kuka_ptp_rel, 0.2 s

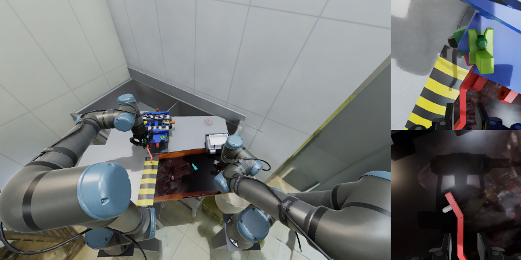R joints -55 -73 -146 -51 91 51, 302 -252 70, 0 -1 -100, -28 -96 0, 34. L joints -82 -90 -111 -81 85 -20, 427 207 178, -18 -12 -98, 48 -88 2, 28. Camera -92 -51 951, 63 -4 -77, -4 -100 2

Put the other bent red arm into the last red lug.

R: PTP_REL {A1 0.37, A2 -2.02, A3 -1.14, A4 3.14, A5 -0.04, A6 0.35}
R: GRIP(33.4)
L: GRIP(28.5)
